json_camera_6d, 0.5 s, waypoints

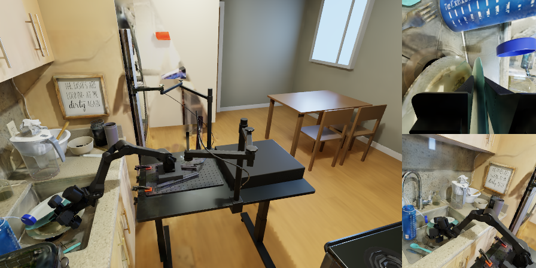R -713 409 1019, -88 48 0, -45 -82 -36, 8. Camera 936, 0 -90 -45
{"arm": {"position": [-0.713, 0.409, 1.019], "rotation": [0.177, 0.314, -0.933, -0.448, -0.818, -0.361], "gripper": 0.008}}

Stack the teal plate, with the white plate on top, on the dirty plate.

{"arm": {"position": [-0.717, 0.413, 1.018], "rotation": [0.175, 0.314, -0.933, -0.453, -0.816, -0.360], "gripper": 0.021}}
